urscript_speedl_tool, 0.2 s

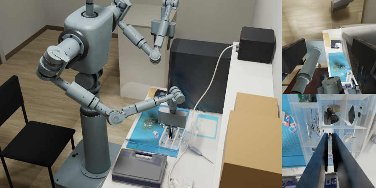R 173 1277 1444, 0 100 -1, 94 0 -34, 6. L 139 1002 2033, -3 100 -1, 93 3 -37, 88. Camera 1315, 0 56 83, 100 0 0

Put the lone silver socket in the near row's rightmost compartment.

speedl(in_tool([0.017, -0.027, -0.081, 0.00, 0.00, 0.00]), a=5) # right
rq_move(236) # right
speedl(in_tool([0.000, 0.000, 0.000, 0.00, 0.00, 0.00]), a=5) # left
rq_move(1) # left
